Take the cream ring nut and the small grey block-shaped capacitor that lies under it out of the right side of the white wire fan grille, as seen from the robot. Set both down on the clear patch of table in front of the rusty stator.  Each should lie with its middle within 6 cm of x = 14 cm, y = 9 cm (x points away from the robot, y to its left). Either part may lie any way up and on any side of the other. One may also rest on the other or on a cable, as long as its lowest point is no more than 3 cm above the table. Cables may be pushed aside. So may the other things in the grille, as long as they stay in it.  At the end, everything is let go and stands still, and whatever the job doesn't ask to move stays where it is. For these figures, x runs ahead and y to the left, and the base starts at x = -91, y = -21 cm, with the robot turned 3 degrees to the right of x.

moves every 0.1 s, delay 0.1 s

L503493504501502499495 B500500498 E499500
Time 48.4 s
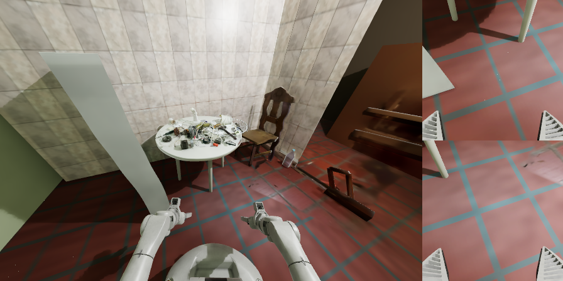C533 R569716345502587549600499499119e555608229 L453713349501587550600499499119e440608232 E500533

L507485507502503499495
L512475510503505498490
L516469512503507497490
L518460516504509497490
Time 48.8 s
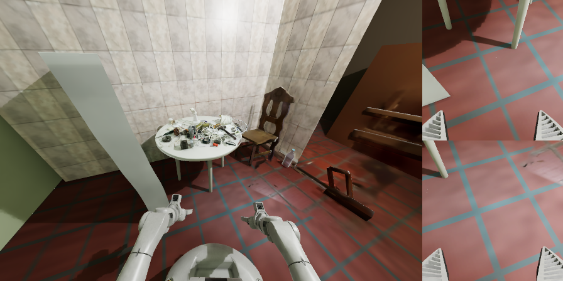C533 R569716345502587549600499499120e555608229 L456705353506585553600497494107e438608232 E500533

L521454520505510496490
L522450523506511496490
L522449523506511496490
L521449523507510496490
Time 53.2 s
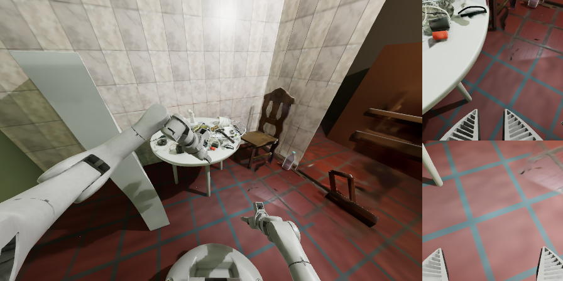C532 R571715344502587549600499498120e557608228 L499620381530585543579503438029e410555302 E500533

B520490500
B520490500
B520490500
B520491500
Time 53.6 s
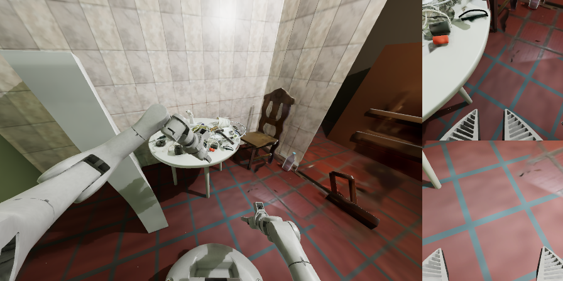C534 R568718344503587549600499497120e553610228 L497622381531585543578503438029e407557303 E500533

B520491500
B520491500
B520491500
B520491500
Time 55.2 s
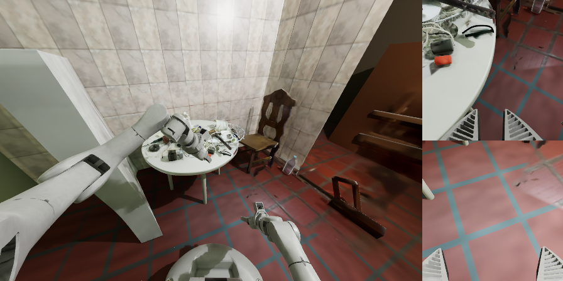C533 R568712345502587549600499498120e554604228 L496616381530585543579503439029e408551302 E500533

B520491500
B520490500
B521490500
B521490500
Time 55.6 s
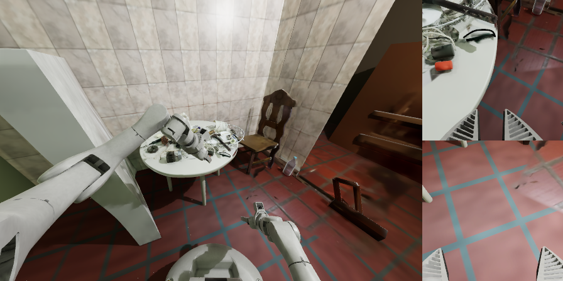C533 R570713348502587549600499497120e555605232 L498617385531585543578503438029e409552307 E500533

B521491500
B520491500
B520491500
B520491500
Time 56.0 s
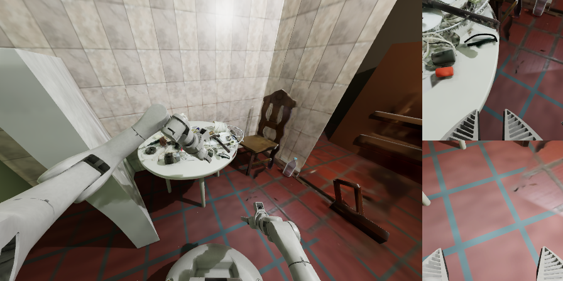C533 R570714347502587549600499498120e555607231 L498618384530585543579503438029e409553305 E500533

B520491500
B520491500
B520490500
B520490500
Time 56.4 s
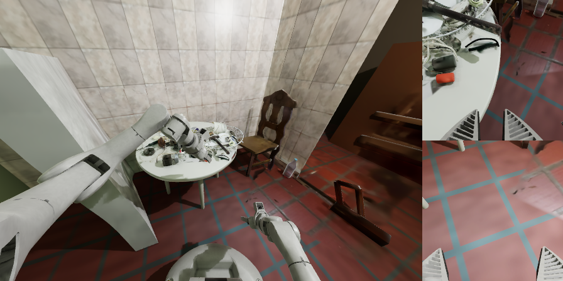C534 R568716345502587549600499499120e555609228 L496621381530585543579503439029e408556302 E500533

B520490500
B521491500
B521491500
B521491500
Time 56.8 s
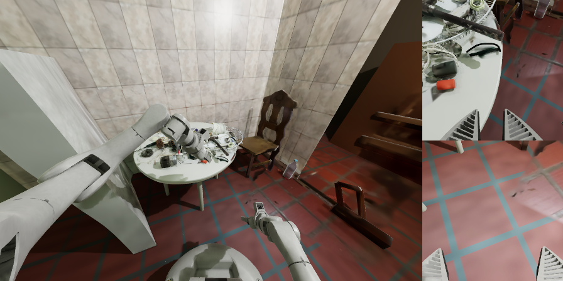C533 R572716348502587549600499499120e559609232 L499621384530585544579503439029e411556304 E500533

B520491500
B520491500
B520490500
B520490500
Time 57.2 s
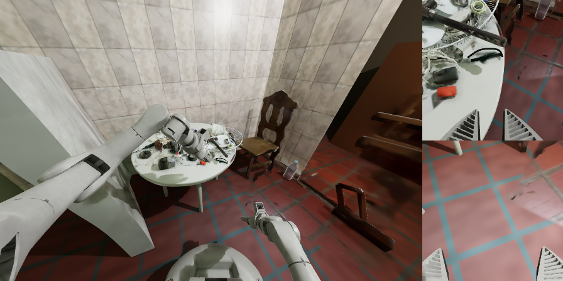C533 R569717346502587549600499498120e554609230 L497621383531585543579503438029e408556304 E500533

B520490500
B520491500
B520491500
B520491500
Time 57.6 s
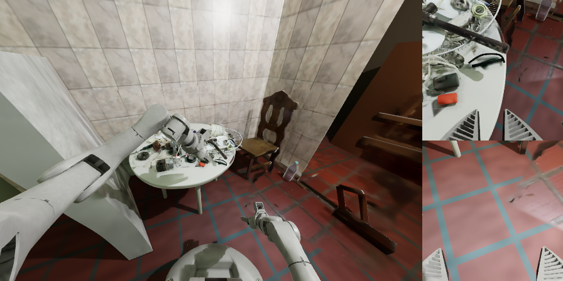C533 R568717348502587549600499498120e553610231 L496622384531585543579503438029e407556306 E500533

B520491500
B520491500
B521491500
B521490500
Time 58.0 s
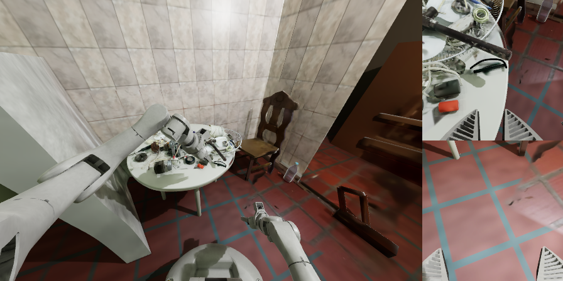C533 R567715345502587549600499498120e553608229 L495620382530585543579503438029e406555303 E500533

B521490500
B520490500
B520491500
B520491500
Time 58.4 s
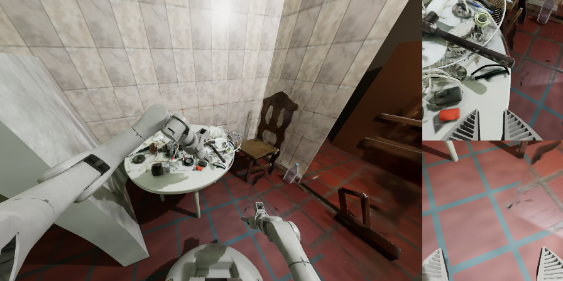C533 R570714346502587549600499498120e556607230 L498619382530585543579503439029e409554303 E500533

B520491500
B520491500
B520491500
B520490500
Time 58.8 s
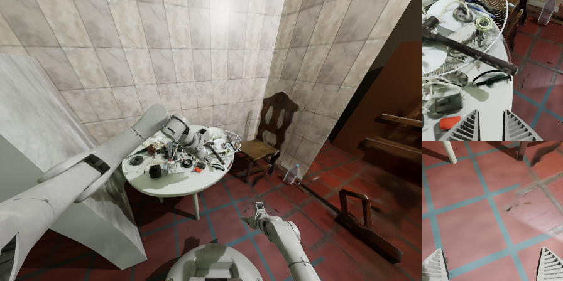C532 R566714347501587549600499499120e553606231 L494618383530585544579503439029e406553303 E500533

B520490500
B520490500
B521491500
B521491500
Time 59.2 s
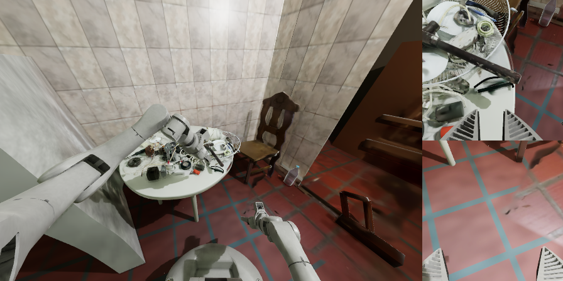C533 R567714346502587549600499499120e553607230 L494619382530585543579503439029e406553303 E500533

B521491500
B520491500
B520491500
B520491500
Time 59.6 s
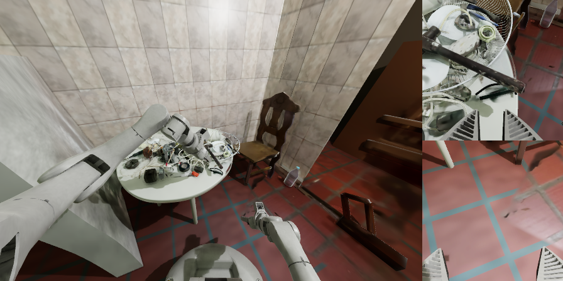C533 R571715348502587549600499499120e557607231 L499619384530585543579503439029e410554305 E500533

B520490500
B520490500
B520490500
B520491500
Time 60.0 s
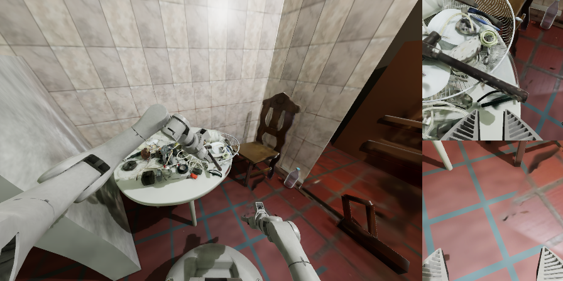C533 R569715347502587549600499498120e554608230 L497620383531585543579503438029e408555305 E500533

B520491500
B520491500
B520491500
B521491500
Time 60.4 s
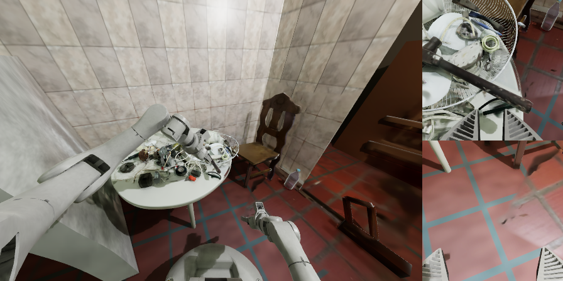C533 R571716340502587549600499498120e557609224 L499621377531585543579503438029e410556298 E500533

B521491500
B521490500
B520490500
B520490500
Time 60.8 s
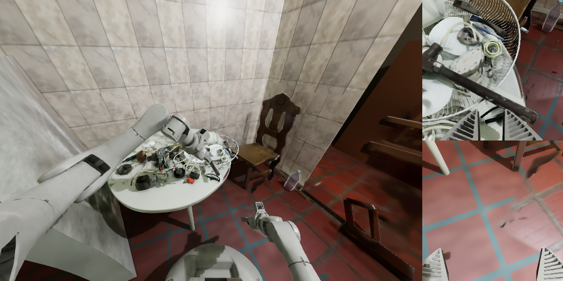C533 R568712342502587549600499497120e553605226 L497616379531585543578503438029e407551301 E500533

B520491500
B520491500
B520491500
B520491500
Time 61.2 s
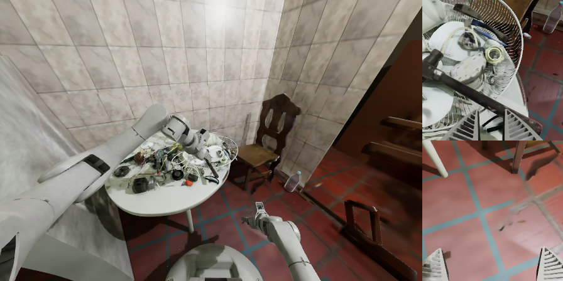C533 R569711349502587549600499499120e556603233 L497615385530585543579503439029e409550305 E500533

B520491500
B520490500
B520490500
B521490500
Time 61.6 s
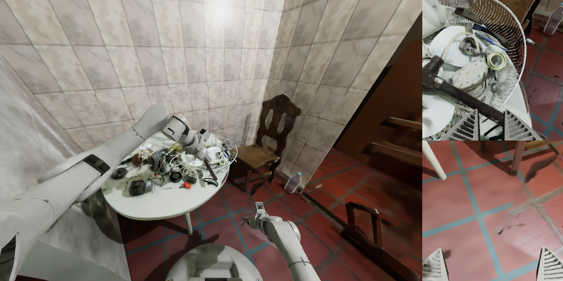C534 R571715347502587549600499499120e558607231 L499619383530585543579503439029e410554304 E500533

B521491500
B521491500
B520491500
B520491500
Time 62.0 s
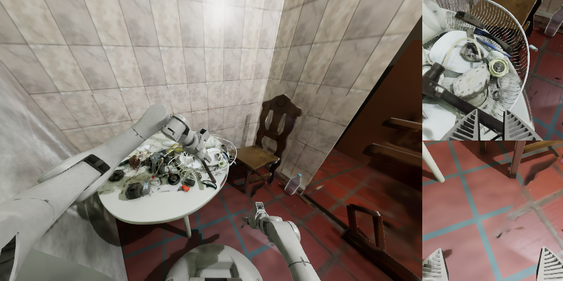C532 R566716349502587549600499499120e553609233 L494621385530585544579503439029e406556305 E500533

B520491500
B520491500
B520490500
B520490500
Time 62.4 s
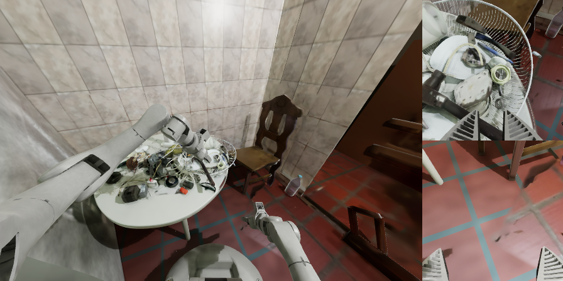C533 R569715346502587549600499498120e555608230 L498620383530585543579503438029e409554304 E500533

B516492500
B511494500
B507497500
hold
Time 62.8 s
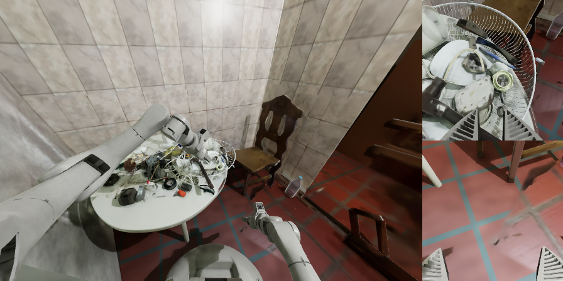C533 R572715346502587549600499499119e558608229 L500620382530585543579503439029e411555303 E500533

hold
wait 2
L503504503500502501500
L506507506499505503500
L509511508499508505500e510476517
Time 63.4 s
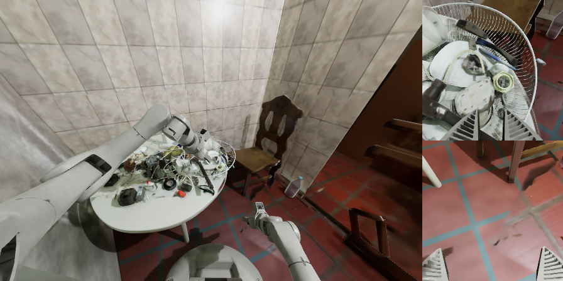C533 R572718344502587549600499498119e557610227 L502625381530586541577504436029e413555304 E500533

L509508514500508506500
L509505518501508506500
L511508514500509506500e520473519
L512507513500509506500
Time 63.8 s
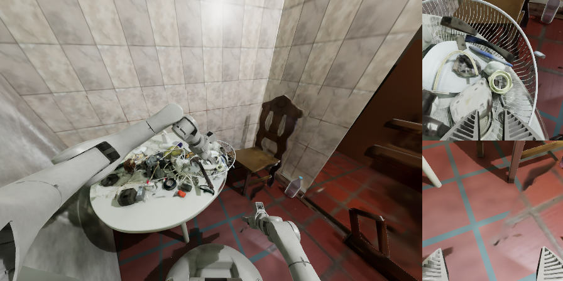C533 R572718344502587549600499498119e557610227 L505632384527589536567509426029e420547310 E500533

L512503518501508506500
L514507515500509506500
L515507515500509506500e530466515
L516507517500509506500e535464514
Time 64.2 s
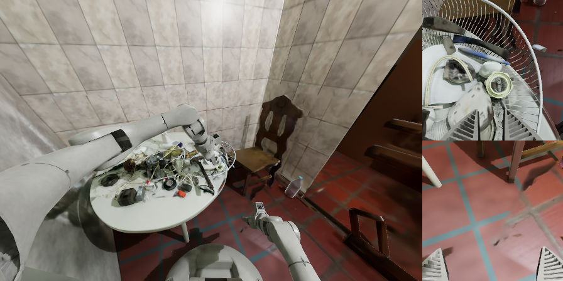C533 R572718344502587549600499498119e557610227 L510638388523593531556513418029e430538316 E500533

L516502524502510506500
L517503520502510506500
L517505516501509505500
L514504512500507504500e535485503
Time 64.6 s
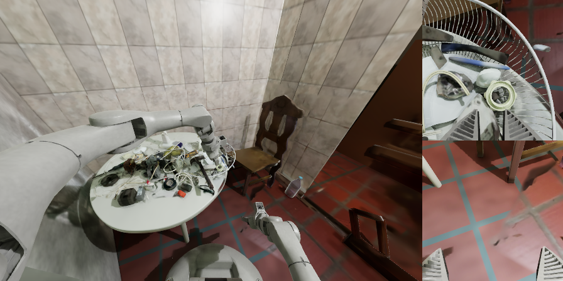C533 R572718344502587549600499498119e557610227 L514642394518594529545518412029e443529320 E500533

L511502509500505503500e528488501
L508497507
L504498503
hold
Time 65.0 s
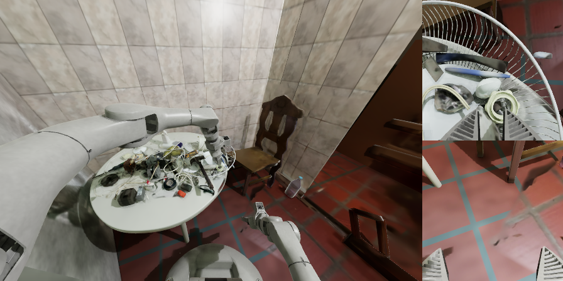C533 R572718344502587549600499498119e557610227 L517643397517595528539519410029e453526320 E500533

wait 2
L500505502
L501510503
L502515502
L503516501
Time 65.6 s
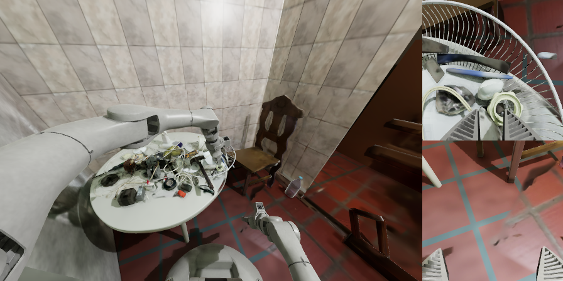C533 R572718344502587549600499498119e557610227 L517645398517594528539520410029e454527321 E500533

L502513501
L502510501
L502508501
L502507500
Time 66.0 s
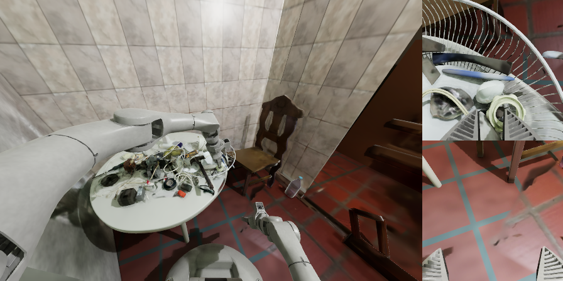C533 R572718344502587549600499498119e557610227 L518649399517594528539520410029e456529321 E500533

L501507500
L501507501
L501507501
L501507500
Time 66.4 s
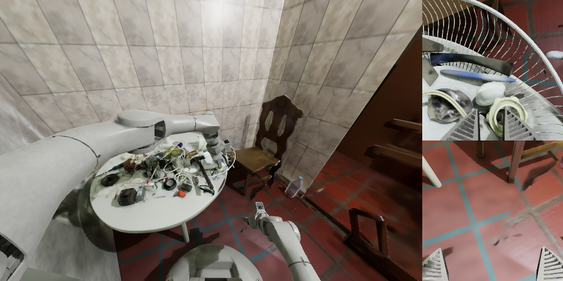C533 R572718344502587549600499498119e557610227 L518651400517594528539520410029e458530320 E500533

L501507500
L501507500
L501505500500500500495
L500503499500500500495
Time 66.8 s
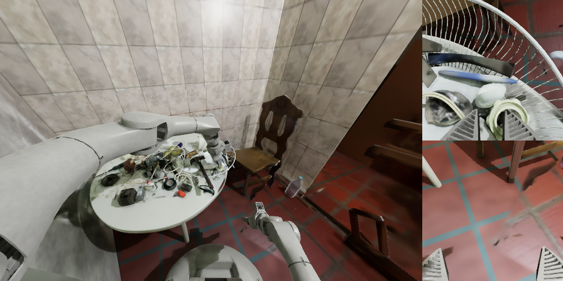C533 R572718344502587549600499498119e557610227 L519652401517594528539520410028e460531320 E500533

L500502499500500500490
L500502499500500500490
L500501499500500500491
L500501499500500500493
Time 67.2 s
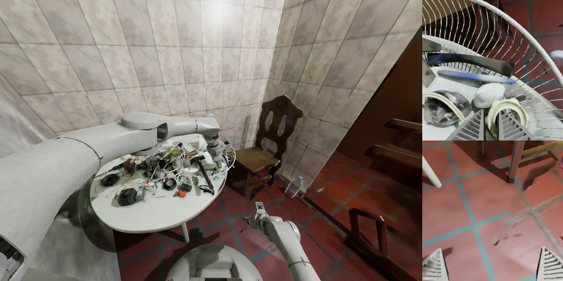C533 R572718344502587549600499498119e557610227 L519653401517594529539521410015e460532320 E500533

L500501499500500500495
L500501499500500500494
L500501499500500500505
hold
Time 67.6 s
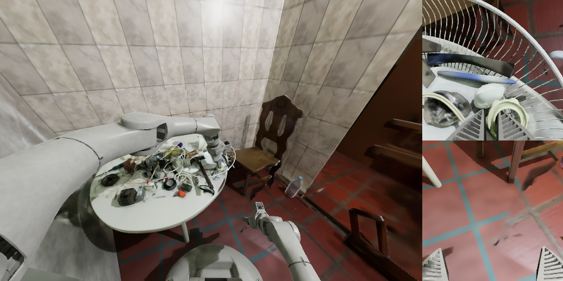C533 R572718344502587549600499498119e557610227 L519653401517594529539521410014e459532320 E500533

hold
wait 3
L499498499
L499495499
L499492500
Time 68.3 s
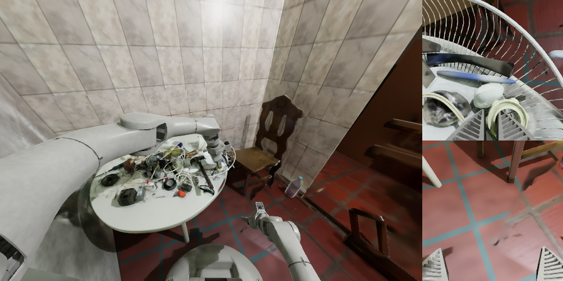C533 R572718344502587549600499498119e557610227 L519653400517594529538521410014e459532320 E500533

L500489501
L500484500
L500480499
L498473499500498498500
